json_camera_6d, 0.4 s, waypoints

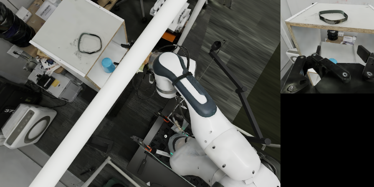R -101 -175 801, -90 -26 35, 33 -93 17, 87. Camera 1224, 0 -17 -99
{"arm": {"position": [-0.101, -0.175, 0.801], "rotation": [-0.280, -0.268, -0.922, 0.332, -0.928, 0.168], "gripper": 0.087}}

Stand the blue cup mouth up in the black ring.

{"arm": {"position": [-0.110, -0.150, 0.975], "rotation": [-0.052, -0.184, -0.982, 0.348, -0.925, 0.154], "gripper": 0.087}}
